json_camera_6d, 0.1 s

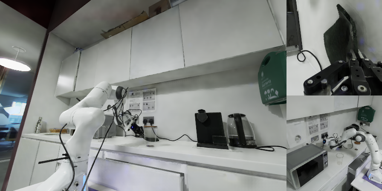R 7 399 1120, 70 49 -52, -54 84 6, 5. Camera 530, 2 -96 26
{"arm": {"position": [0.007, 0.399, 1.120], "rotation": [-0.468, -0.236, -0.852, -0.536, 0.842, 0.061], "gripper": 0.005}}

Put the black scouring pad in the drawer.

{"arm": {"position": [0.004, 0.338, 1.133], "rotation": [-0.469, -0.258, -0.845, -0.552, 0.832, 0.053], "gripper": 0.000}}
